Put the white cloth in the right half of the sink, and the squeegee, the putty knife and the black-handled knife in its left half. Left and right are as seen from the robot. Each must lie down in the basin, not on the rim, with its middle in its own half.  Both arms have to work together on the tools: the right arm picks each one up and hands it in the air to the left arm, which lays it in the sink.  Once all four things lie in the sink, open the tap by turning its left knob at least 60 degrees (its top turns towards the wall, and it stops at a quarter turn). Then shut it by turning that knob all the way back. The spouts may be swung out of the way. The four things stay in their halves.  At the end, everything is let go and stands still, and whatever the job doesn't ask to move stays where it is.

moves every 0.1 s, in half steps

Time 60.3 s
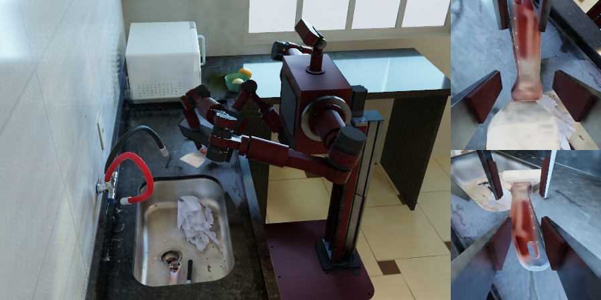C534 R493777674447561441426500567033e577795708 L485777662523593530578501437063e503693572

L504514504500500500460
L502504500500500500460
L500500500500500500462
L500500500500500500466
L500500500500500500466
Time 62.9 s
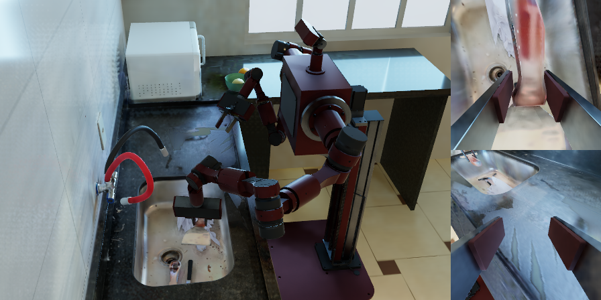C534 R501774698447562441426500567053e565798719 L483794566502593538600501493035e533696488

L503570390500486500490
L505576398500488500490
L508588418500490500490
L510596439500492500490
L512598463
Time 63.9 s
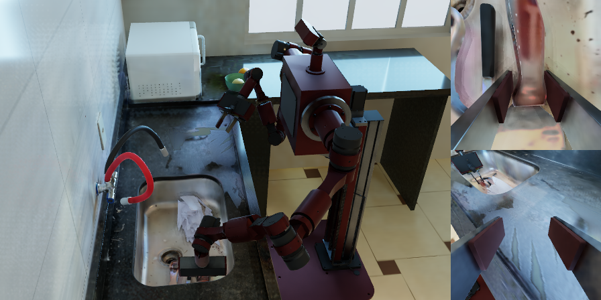C534 R501774698448562441425500567053e565799721 L485833540499593537600500503035e540717481

L500508500500500500514
L502502500500500500512
hold
hold
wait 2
L498474500
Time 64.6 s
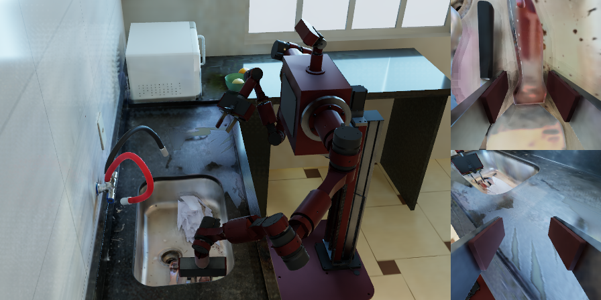C534 R501774698448562441425500567053e565799721 L486832541499593537600500503048e540716481

L496448500
L463418504502500504500
L437398504503500508500
L426388498507500515500
L422388492510500521500
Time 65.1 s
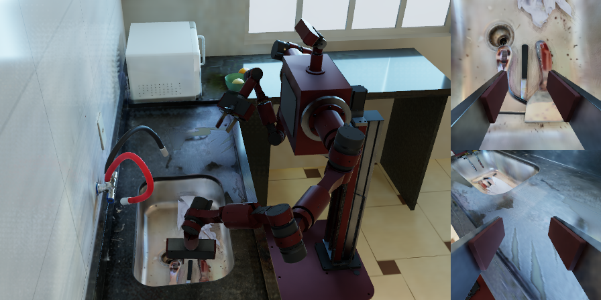C534 R501774698448562441425500567053e565799721 L473808541491591541600508502048e543708479

L424386476515498530500
L429386463520498536500
L434386457522500542500
L436384455519498548500
L437386463515498550500
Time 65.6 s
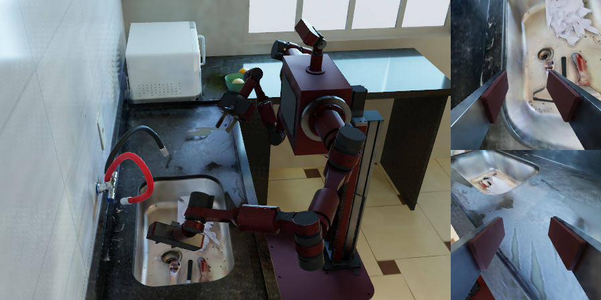C534 R501774698448562441425500567053e565799721 L454777532459572555589545506048e557707471

L439388470513498550500
L438386481509496549500
L437388489505496549500
L440390500501496550500
L445396510499494550500
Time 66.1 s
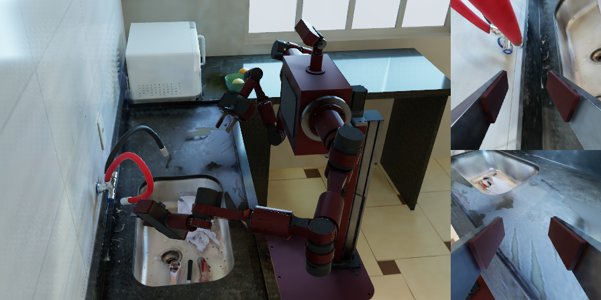C534 R501774698448562441425500567053e565799721 L436746529429541557557581512047e564710468

L463416524497494548500
L484436537497496544500
L505456549496498538500
L520472560496498534500
L524474561498496536500
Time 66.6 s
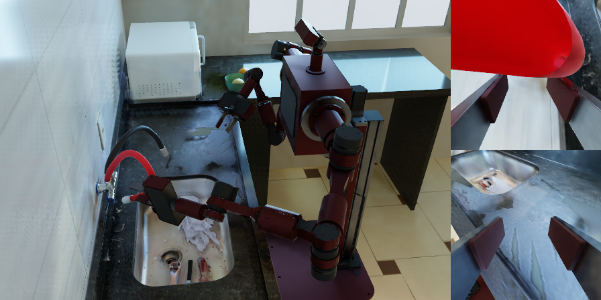C534 R501774698448562441425500567053e565799721 L435730540416512553520597510047e567714467

L526476561498496536500
L526476563496498534500
L525474565498498534500
L525476565498498536500
L525478565498498534500
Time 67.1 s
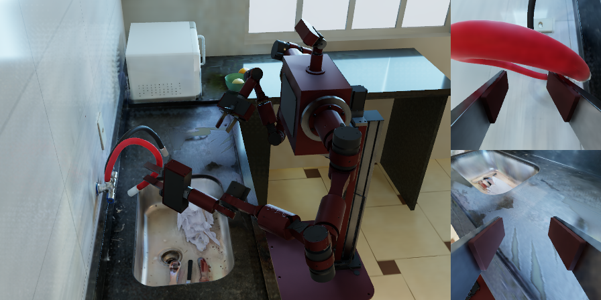C534 R501774698448562441425500567053e565799721 L441723556415486551488599507047e563717469

L515492552499498530500
L504504539499498526500
L481530512498496516500
L461556486499496506500
L451568473500496504500
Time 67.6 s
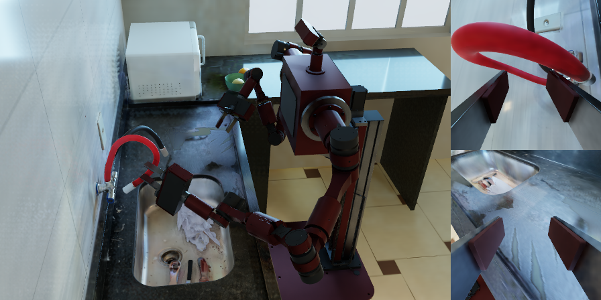C534 R501774698448562441425500567053e565799721 L439727562418469548468595506046e554725475

L447568468500496504500
L445568466502496502500
L445566466502494504500
L449564467500494504500
L451562469500496502500
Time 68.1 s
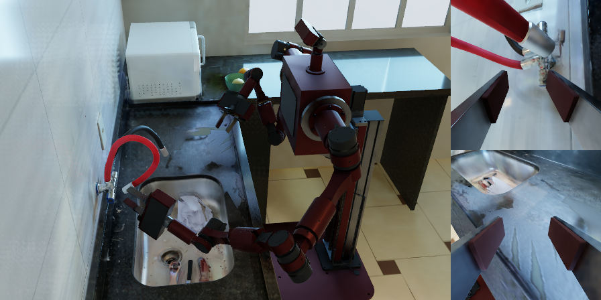C534 R501774698448562441425500567053e565799721 L425745553417467544466594506046e545734482

L464544478
L477528488500498502500
L489512493
L498504500
hold
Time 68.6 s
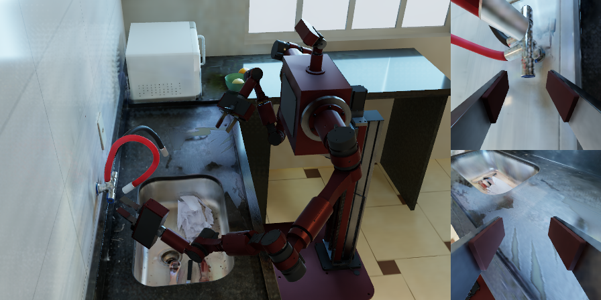C534 R501774698448562441425500567053e565799721 L419752549416466543464593505046e540737487

hold
L492498501
L483496504500500502500
L467490511499500506495
L454486515499500508495
L456486520499500506500
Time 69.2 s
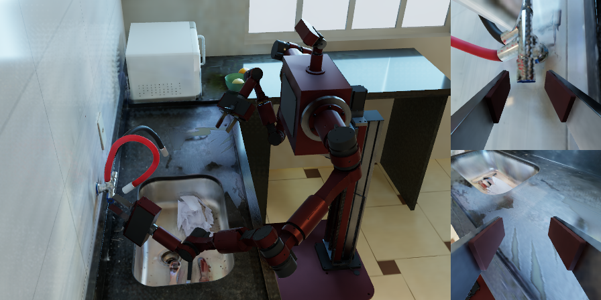C534 R501774698448562441425500567053e565799721 L411750551417463542461592505043e535738492

L460486520
L472488515
L483490510
L491496505500500502495
L498500502500500502495
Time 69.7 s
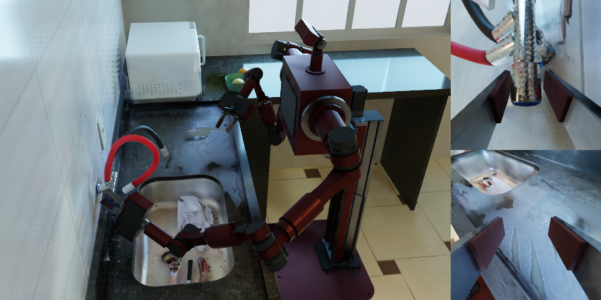C534 R501774698448562441425500567053e565799721 L406747554418462543460591505040e530738497

L500502500500500500490
L500500500500500500490
L500500500500500500490
L500500500500500500490
L500500500500500500490
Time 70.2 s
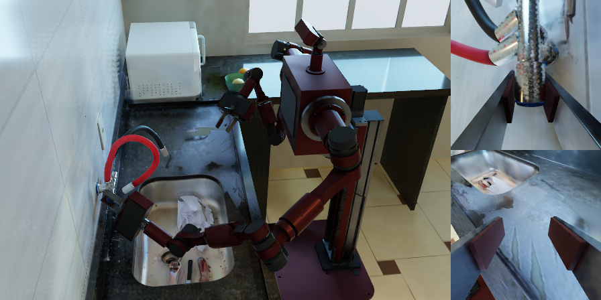C534 R501774698448562441425500567053e565799721 L406747554419461542458591505025e529738497

L500502500500500498490
L500500502500500498495
L500502500500500500495
L500502500501500494495
L500502502501500488505
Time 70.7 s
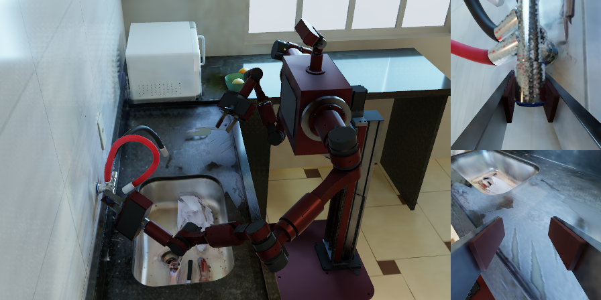C534 R501774698448562441425500567053e565799721 L406747554418462542460592505025e530737496

L498502498501502474500
L498502498502504462500
L500500498505504454500
L500500498505504450500
L498498496503504450500
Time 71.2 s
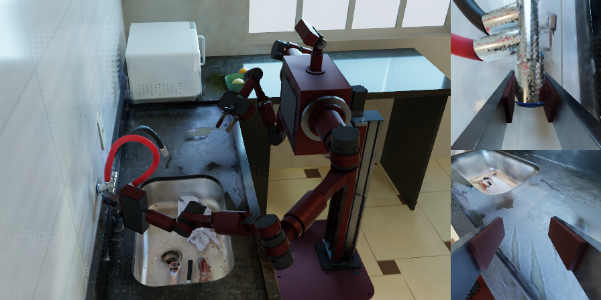C534 R501774698448562441425500567053e565799721 L405749554411497545502600509025e535722487

L498496496505504448500
L500494498505504448500
L500496498505504448500
L500496500503506448500
L502498502503506448500
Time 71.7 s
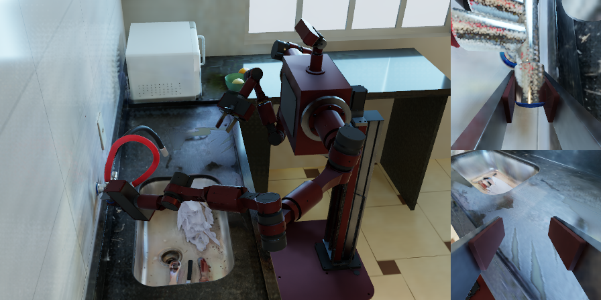C534 R501774698448562441425500567053e565799721 L406752555423540550552584512025e533704488

L502500500503504454500
L500498500502504460500
L500496504503504472500
L499496506502502484500
L498496504
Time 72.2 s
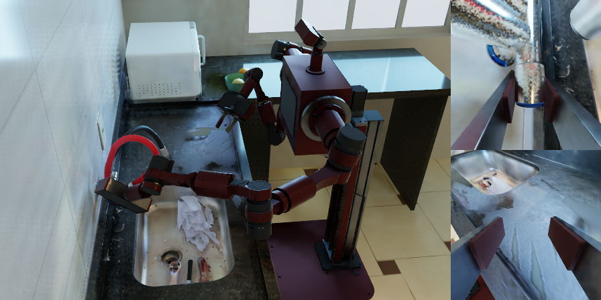C534 R501774698448562441425500567052e565799721 L408753555440560553575565512025e527700494

L498494502
L496494498
L496494498
L496494500
L496494500
L498494500
L496494500
L496494500
L498496498
L498496498501500508500
L496496500501500514500
L496494498497498526500
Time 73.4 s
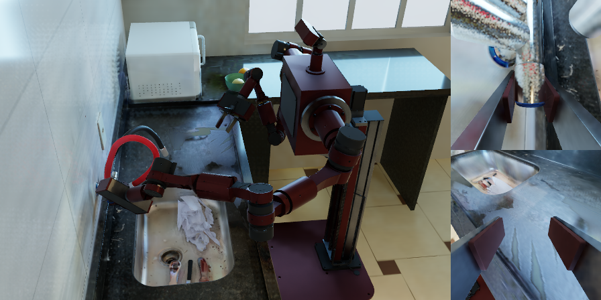C534 R501774698448562441425500567052e565799721 L407753555435555553570571512025e528701492

L496494498496496536500
L496494498497494544500
L498494498497494550500
L500496498495496552500
L500498498495496550500
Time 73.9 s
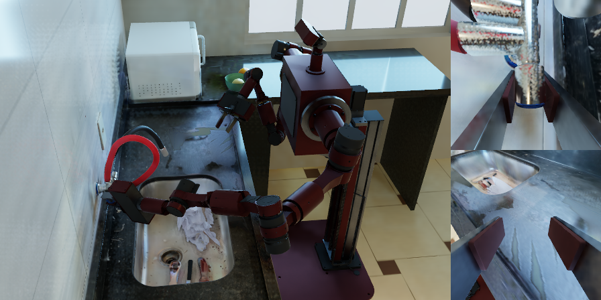C534 R501774698448562441425500567052e565799721 L406751555415523548531594511025e534708486

L500498500497496550500
L502500500497496550500
L502506500497494548500
L502506500495496550500
L504506502495496550500
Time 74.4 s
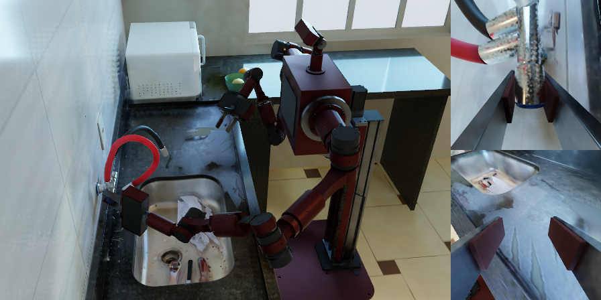C534 R501774698448562441425500567052e565799721 L406748554413480544481598507025e532725490

L506506505497496548500
L504506504498498542500
L503508506496498538500
L503510506498498524500
L501508506499498514500
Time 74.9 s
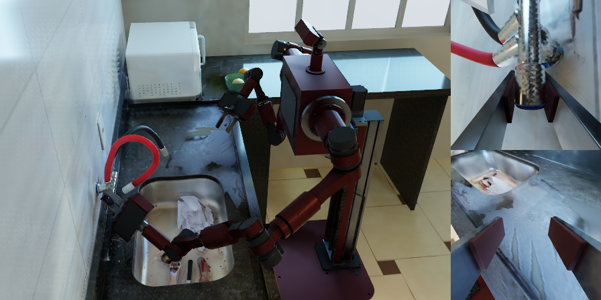C534 R501774698448562441425500567052e565799721 L406746554423453542450586505025e526739502

L500504504499500506520
L502506504500500500520
L500502502500500500505
hold
hold
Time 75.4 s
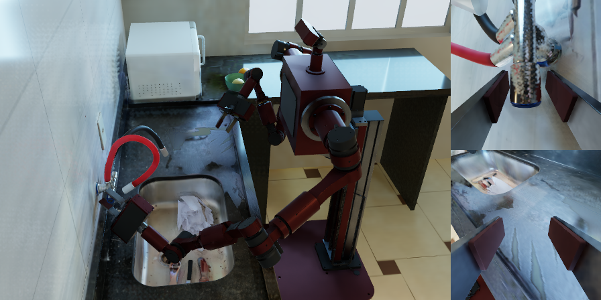C534 R501774698448562441425500567052e565799721 L406747554424451542447585503045e526740503

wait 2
L513508493501500494500
L523514488501502488500
L541514474502502478500
L558516466501502470500
L554508467503502474500
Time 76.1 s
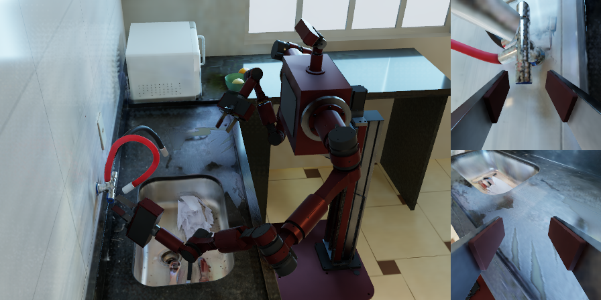C534 R501774698448562441425500567052e565799721 L414752551418464543462592505045e534736491

L542498466502500482500
L522498482501500490500
L505498492
hold
hold
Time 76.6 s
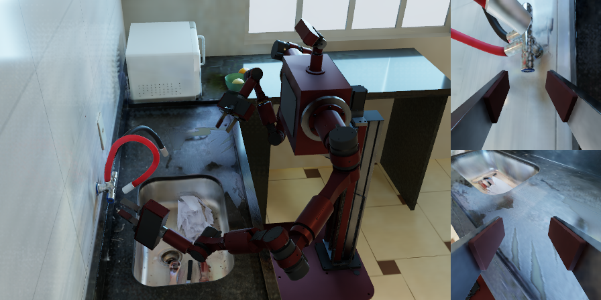C534 R501774698448562441425500567052e565799721 L420752546414471543470595506045e541731484

hold
hold
hold
hold
hold
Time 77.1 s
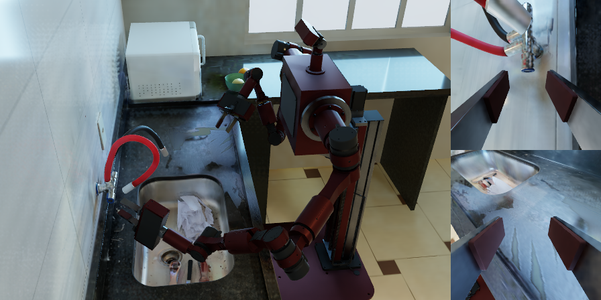C534 R501774698448562441425500567052e565799721 L420752546414471543470595506045e541731484

hold
hold
hold
hold
hold
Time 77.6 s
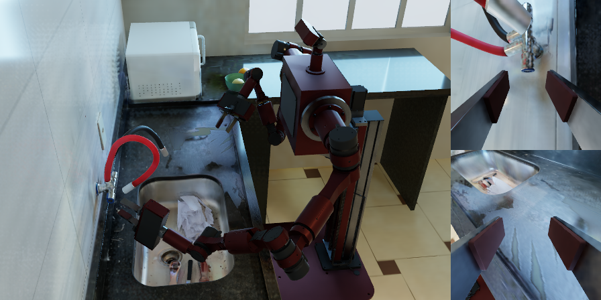C534 R501774698448562441425500567052e565799721 L420752546414471543470595506045e541731484

done
